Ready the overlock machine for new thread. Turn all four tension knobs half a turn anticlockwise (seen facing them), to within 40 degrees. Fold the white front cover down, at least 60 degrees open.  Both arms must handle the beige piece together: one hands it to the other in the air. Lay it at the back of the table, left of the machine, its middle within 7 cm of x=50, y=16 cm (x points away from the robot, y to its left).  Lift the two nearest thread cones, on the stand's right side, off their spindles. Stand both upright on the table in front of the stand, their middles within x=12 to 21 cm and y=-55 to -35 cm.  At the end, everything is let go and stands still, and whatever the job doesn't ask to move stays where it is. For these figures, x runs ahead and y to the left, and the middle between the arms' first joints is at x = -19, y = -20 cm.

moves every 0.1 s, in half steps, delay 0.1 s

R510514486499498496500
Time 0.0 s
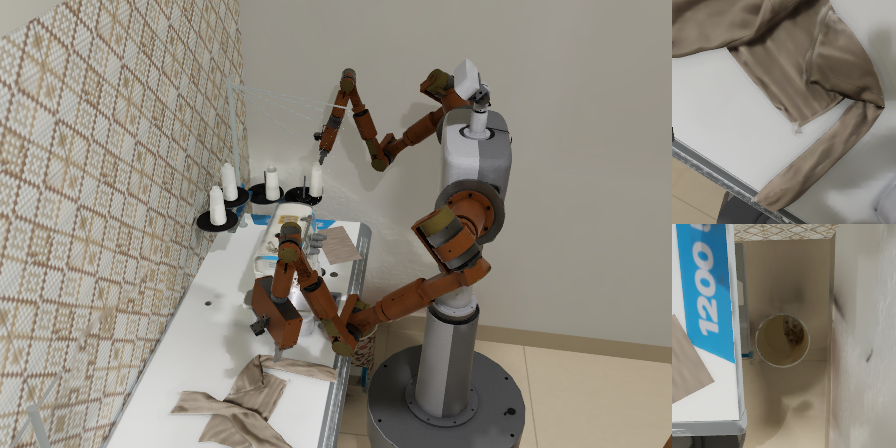C534 R492777763471596504518501598084e547784770 L461781532479598501449488585083e509786545

R516524473499496494500 L496498503
R530542453501490490490 L496496503
R538558440500488486490 L496496501
R543566433497488482490e541528478 L496498501
R546568429497486482492e544528480
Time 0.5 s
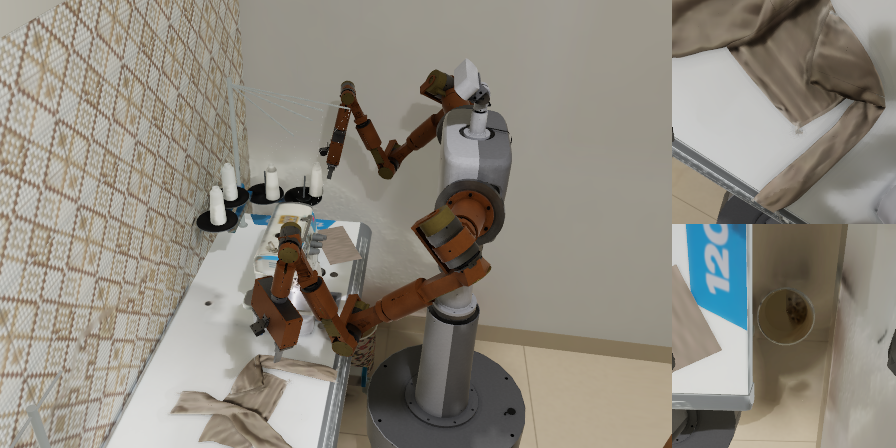C534 R499786754480598502511500599075e552788766 L461781532479598501449488585083e509786545

R544566423499484482491
R539564418499486482492
R524554410498476500500
R512546401496464517500
R507538396497462519500e546520481
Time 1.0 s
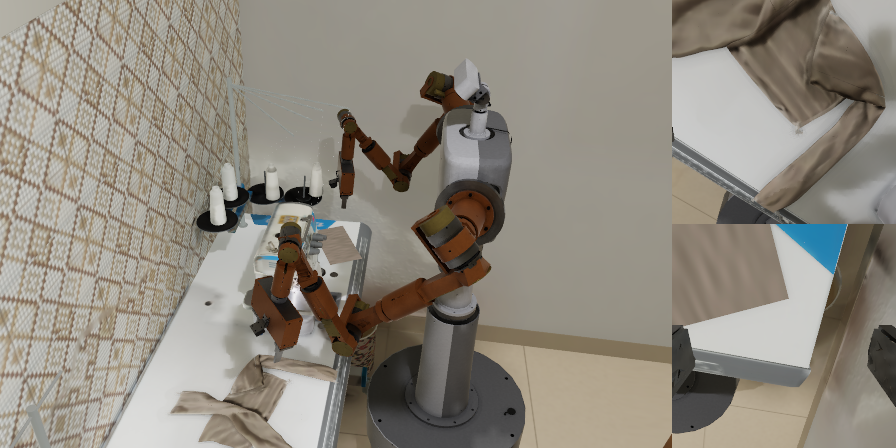C534 R510806729491600499491500600060e564797756 L461781532479598501449488585083e509786545

R503530393497464519500e534514483
R503524393495478521491
R505522390493492523491
R505516396493498523489
R507510404493500521491
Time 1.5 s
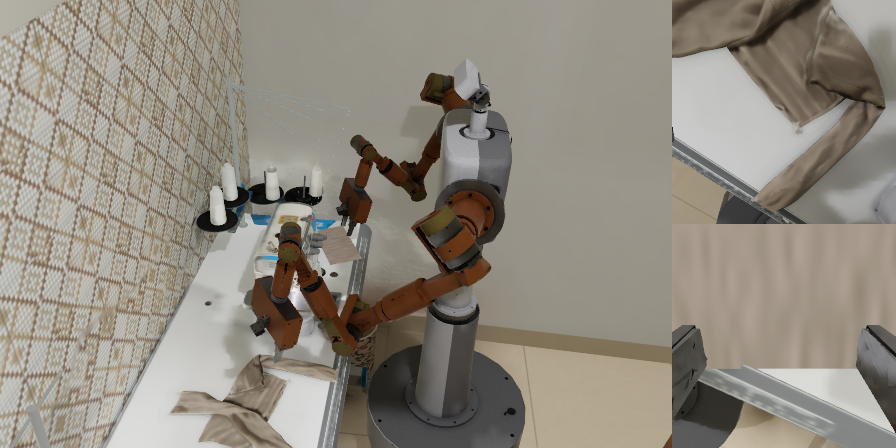C534 R512814703475597492469500595052e576801749 L461781532479598501449488585083e509786545

R504506429494500515494
R501504451497500510500
R497500476499500506500
R495496495
R494494501
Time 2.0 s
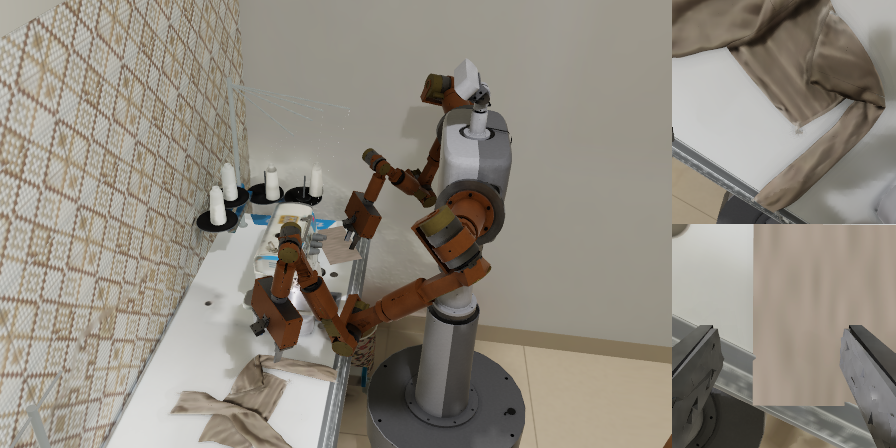C534 R514816686464593488468500595040e584803742 L461781532479598501449488585083e509786545

R494494501
R494496499
R498498498
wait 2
R493518493497500507500
R486536488496500513500
R488546488496502513500
R488546488496502515500
R495534493499500508500
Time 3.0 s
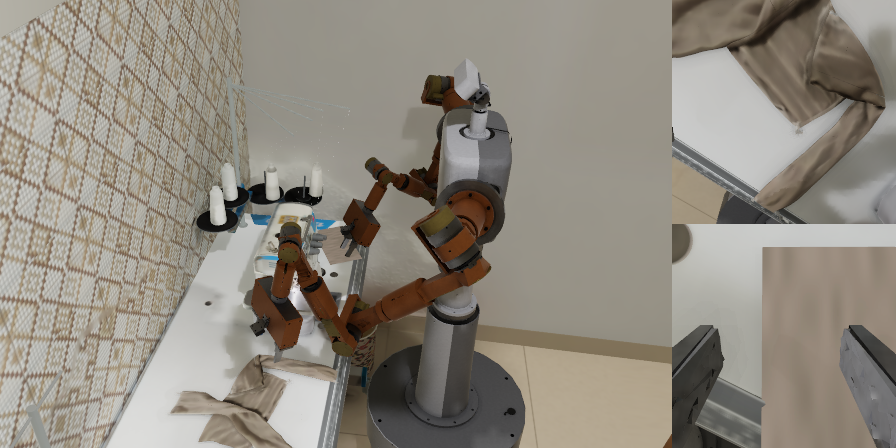C534 R510823682455588485469501595040e591804745 L461781532479598501449488585083e509786545

R500524498
R500520500
R500518500
R500510500500500500460
R500504500500500500460
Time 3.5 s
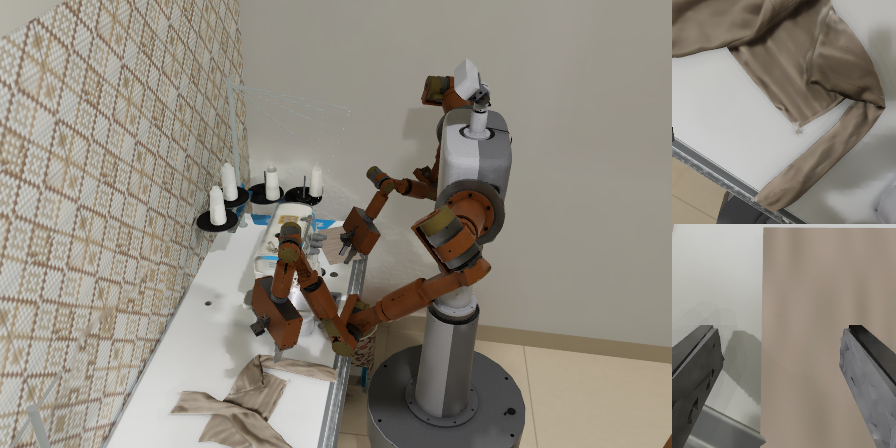C534 R509828681452586484469500595029e596803748 L461781532479598501449488585083e509786545

R502500498498502500481
R502498502500502500492
R502500502500500498492
R502502502500500498492
hold
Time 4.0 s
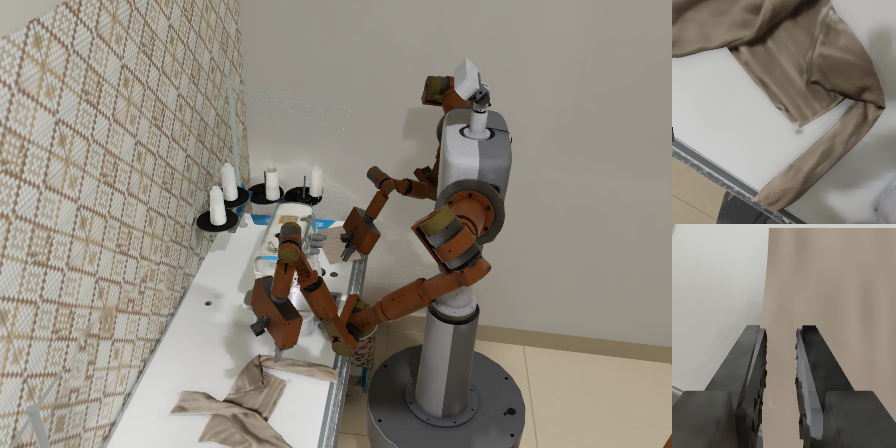C534 R510828681452586484470501595008e596803748 L461781532479598501449488585083e509786545

hold
hold
hold
R498482498502494498492 L503488522504514501500
R493464497501490496492 L504478542510526501500
R489444493501486496492 L504462570516542502493
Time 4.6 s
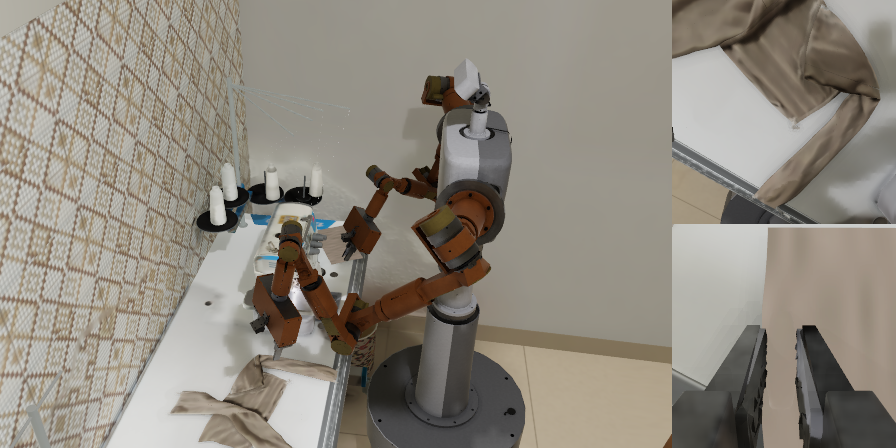C534 R510827682455588484467500594008e593803747 L462780535479598504455486588083e508784547

R487432492503482495492 L507448594521558503493
R486424488503480493492 L509442606523564505492
R487420482503478493492 L507440608525566505493
R490420475502468498492 L510440610525568503492e464466503
R494420471498460500492 L511440609525568503494e467470497
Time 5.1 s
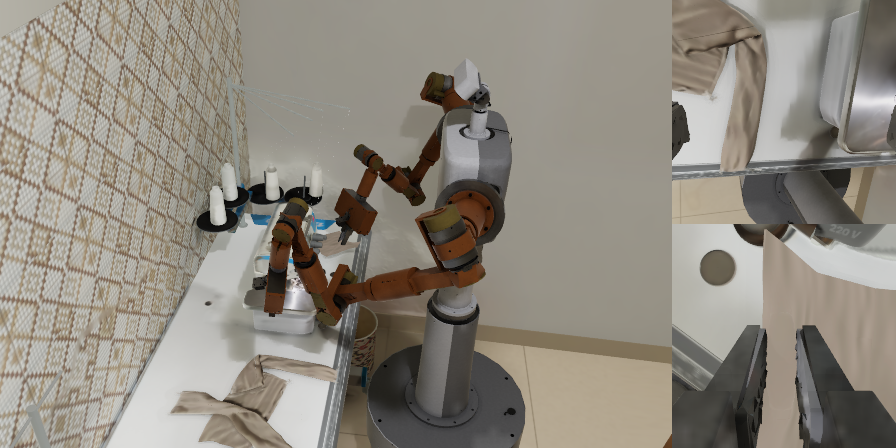C534 R508809679465591479449499586008e571801741 L464765562487593535508466594069e500774561

R496422468498458500492 L526446611525574505493
R497424464500456500492 L534452610525572507493
R499424466500456502492 L545466607523566523500e517498532
R499422468498458502492 L554476599526558539500e531526504
R503426475490458503492 L568490593524556543500
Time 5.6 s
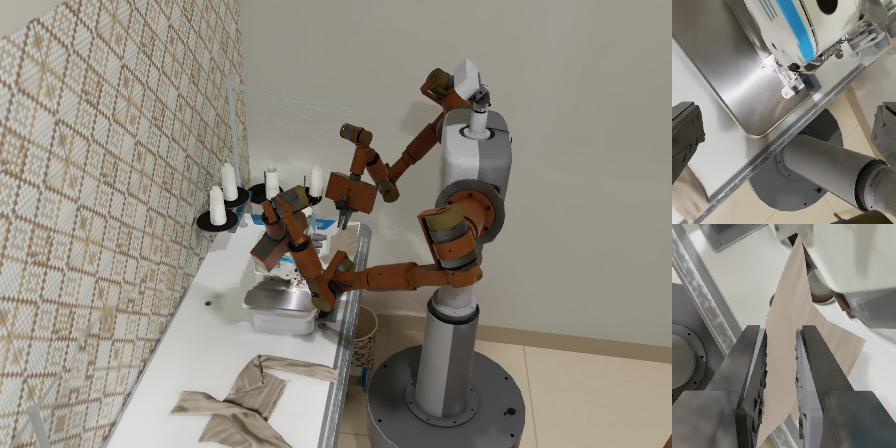C534 R508788671476591467418500558008e548793735 L472753591506582557567454559060e499770567

R503428481485456506492 L574498593524556543500
R505434489483458506492 L578500592524556543500e552550481
R505438493481460507492 L582500591524556543500e548550467
R506450497483468506492e478484513 L575510588524556541500
R504462499486476504492e482486513 L569514591524556541500
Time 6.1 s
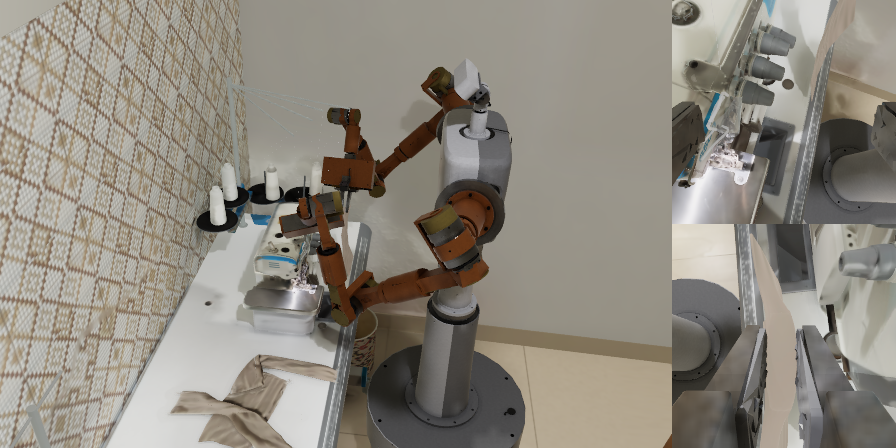C534 R510770667489584446402501521008e538786732 L492752617508569572599485503060e512781565

R500480500494488501492 L558524599513528522500e546532479
R500494498 L549536604e533526473
L538542598500498500500
L529544593500496500500
L522532570e501506482
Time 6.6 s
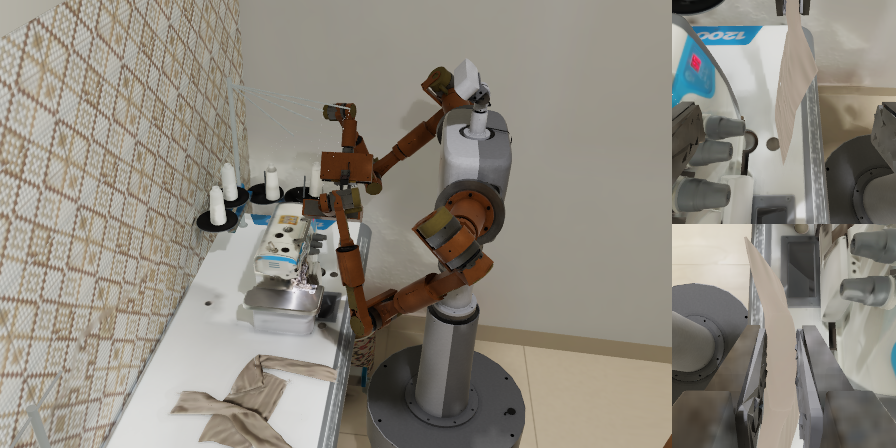C534 R509766667493581442401501514008e535785734 L505759644511564576599500485060e523788562

L514522544e484500476
L505512522
L503504504
hold
hold
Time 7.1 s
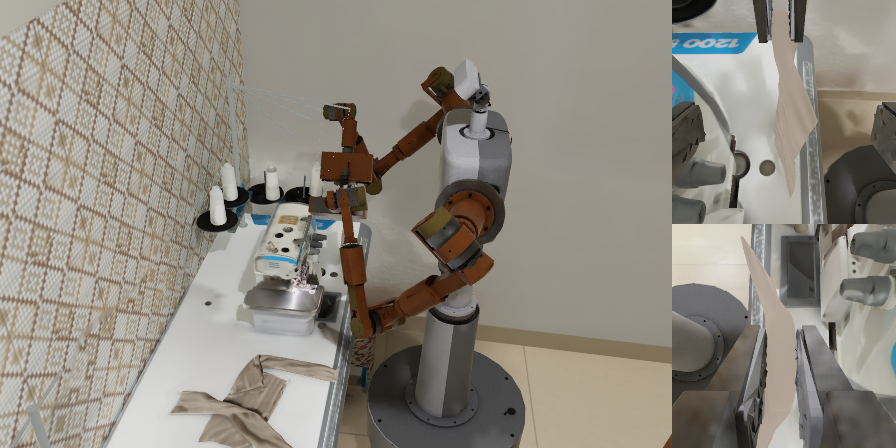C534 R509766667493581442401501514008e535785734 L508763653511564576599500486060e523789560

hold
hold
hold
hold
hold
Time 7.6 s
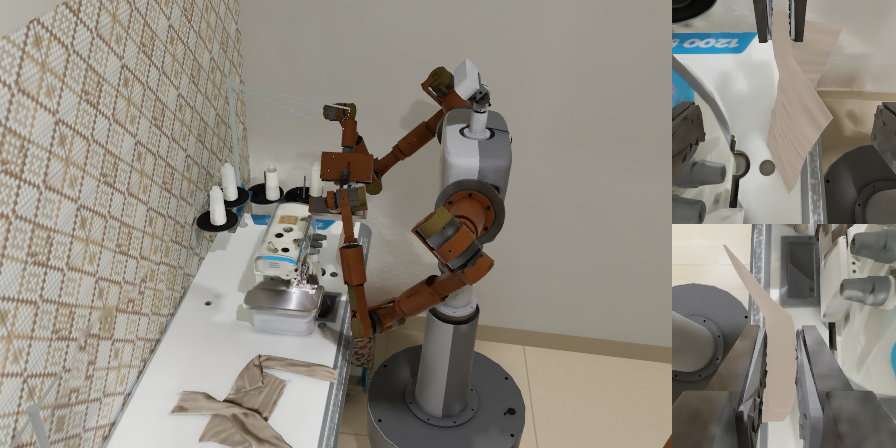C534 R509766667493581442401501514008e535785734 L508763653511564576599500486060e523789560

hold
hold
hold
hold
hold
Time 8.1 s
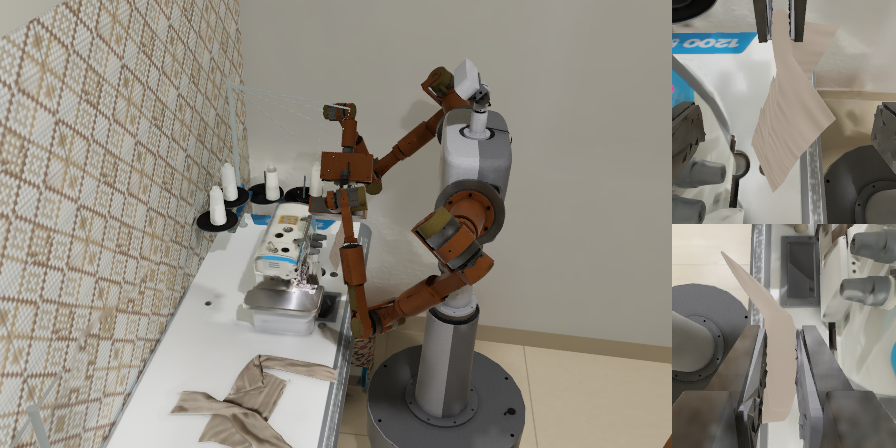C534 R509766667493581442401501514008e535785734 L508763653511564576599500486060e523789560

hold
hold
hold
hold
hold
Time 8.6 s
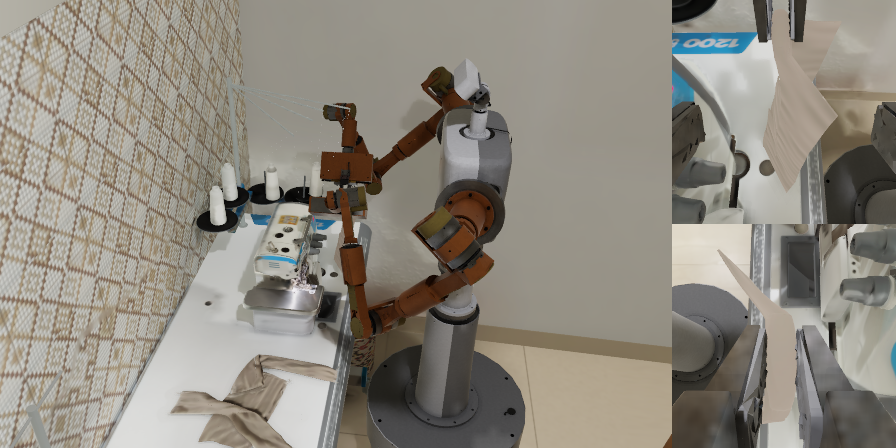C534 R509766667493581442401501514008e535785734 L508763653511564576599500486060e523789560

hold
hold
hold
hold
hold
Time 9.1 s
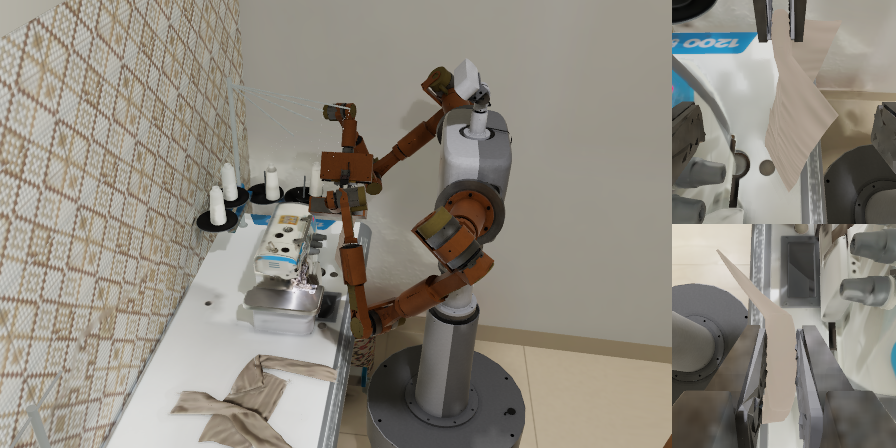C534 R509766667493581442401501514008e535785734 L508763653511564576599500486060e523789560

hold
hold
hold
hold
hold
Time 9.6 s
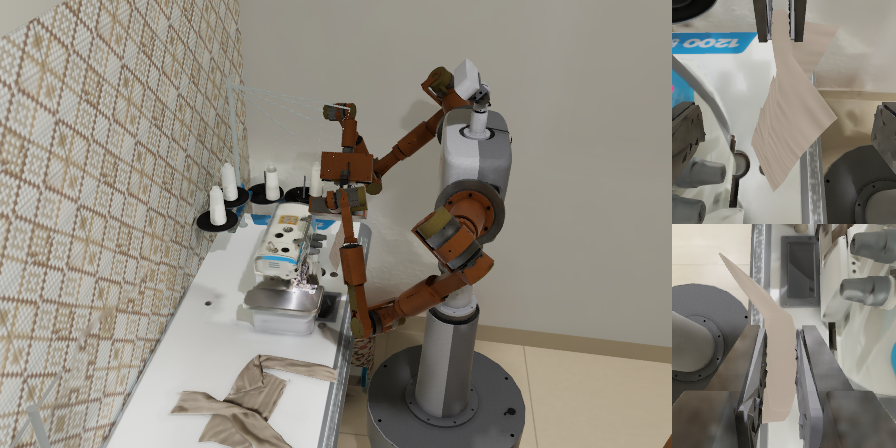C534 R509766667493581442401501514008e535785734 L508763653511564576599500486060e523789560

hold
hold
hold
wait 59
L508514515
L516526530
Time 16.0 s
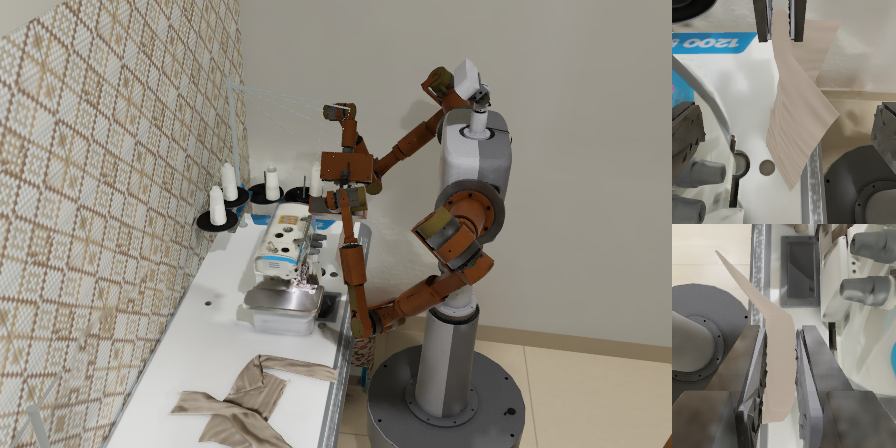C534 R509766667493581442401501514008e535785734 L508764653511564576599500486060e523789560

L516534538500498500494e490502475
L512538543500498500494e477498467
L505536536498500500494
L506528531500500500495
L504514516500500500460e482496486
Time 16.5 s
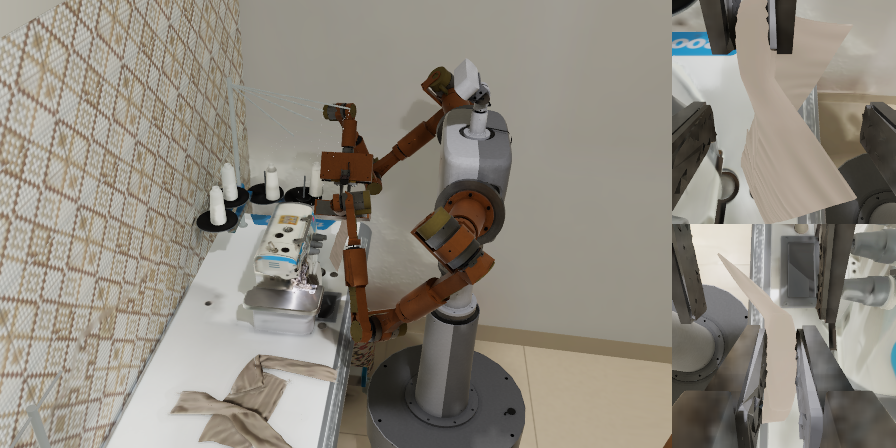C534 R509766667493581442401501514008e535785734 L511772663510564576599500487051e523789556

L503504504500500500460e475492483
L496500499500500502470
L498500500500500500485
L500500500500500500492
L500500500500500500492
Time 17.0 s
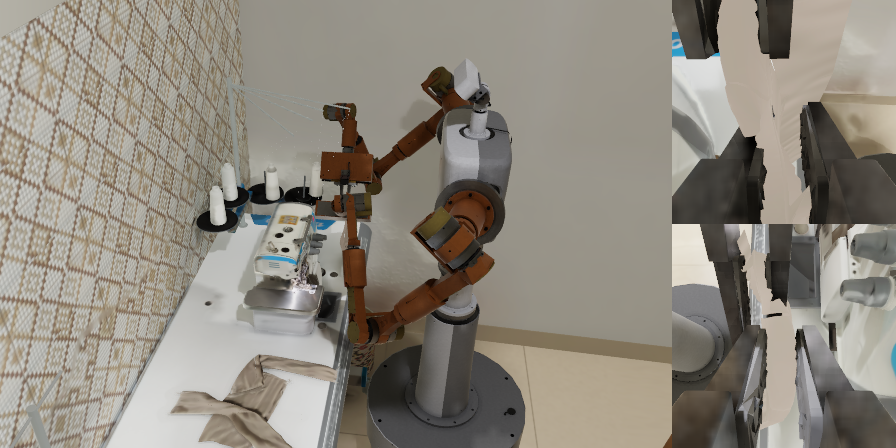C534 R510766667493581442401501514008e535785734 L512774665510564576599500487008e521789554

L500500500500500500492
hold
hold
hold
hold
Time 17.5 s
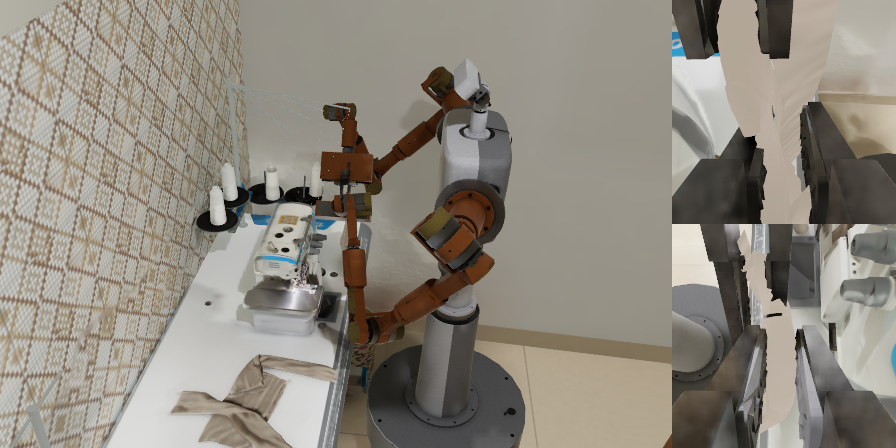C534 R510766667493581442401501513008e535785734 L512774665510564576599500487008e521789554

hold
hold
R500500500500500500514
R500500500500500502510
hold
hold
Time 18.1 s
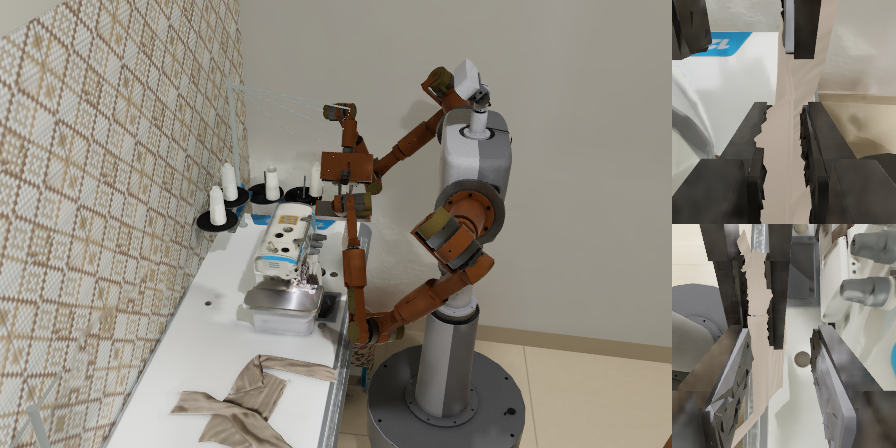C534 R510766667493581442401501514019e535785734 L512774665510564576599500487008e521789554

hold
hold
hold
R500500500500500500517
R500500500500500500517
hold
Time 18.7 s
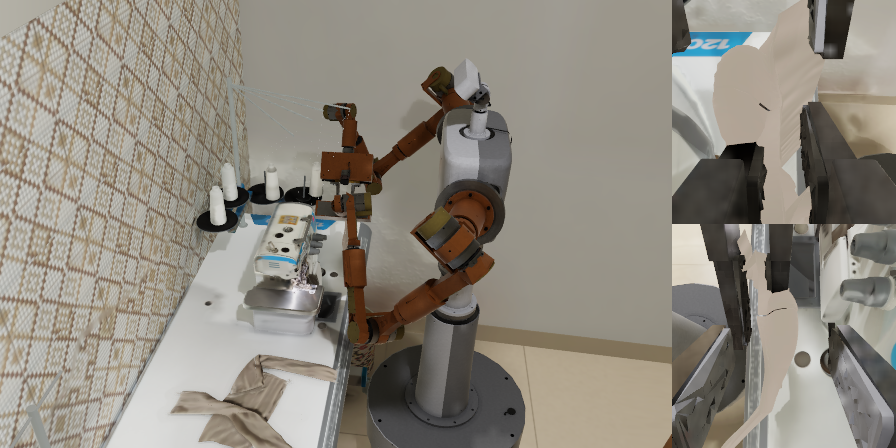C534 R510766667493581442401501514033e535785734 L512774665510564576599500487008e521789554

hold
hold
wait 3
R493492521504504497500 L495490480500502500492
R488486540510508497500 L490482461
R479476566518514497510 L481470434500504500492e437478440
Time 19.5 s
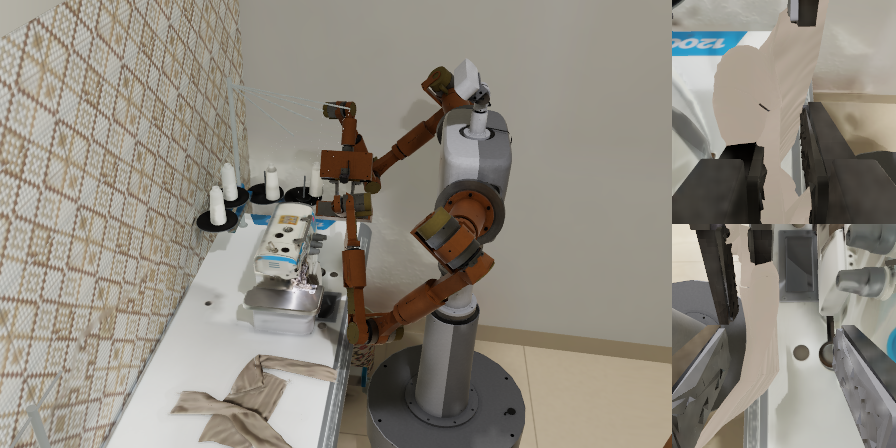C534 R509766670492583444401501516035e533783735 L512773662511564576599500486008e519789552

R474466585522518495510 L478460414500508500492e420470422
R471462595523518495510 L470456403498506502492
R468464600525518494508 L474452401500506500492
R464472602525522494500e450436576 L472454399500508500492
R460478605526524496500e461438594 L467462396500508502492
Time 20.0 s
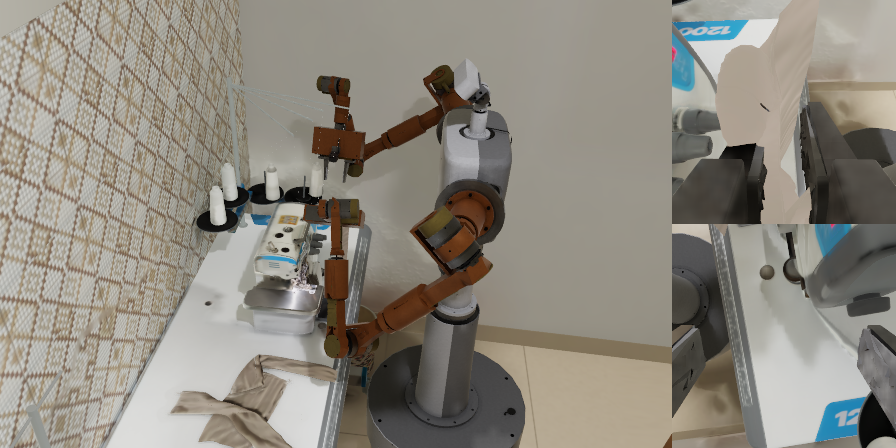C534 R502758691490592463405501530053e520771740 L507762641516564575598499480008e507784537

R457488607528522498500 L465468396500508502492
R454496605528524496500 L463474394500508500492
R457500599526524496500 L464478400500508500492
R459502593524522499500e501454593 L465482408500506500492e492488447
R471516567514512498500e514472583 L474488433500504500492e497494468
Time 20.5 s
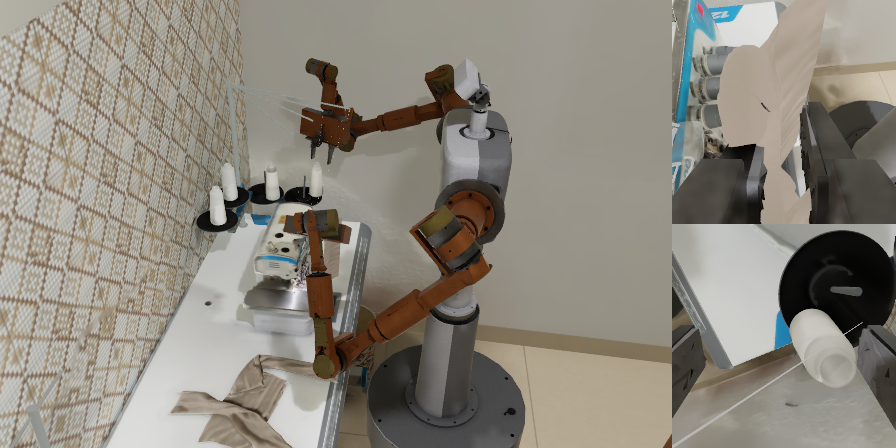C534 R491756719488599490414495550053e514758763 L498754612522564574596500472008e499779518

R484526541 L484490456
R494518517 L493496479
R501504504 L497500494
R500500500
hold
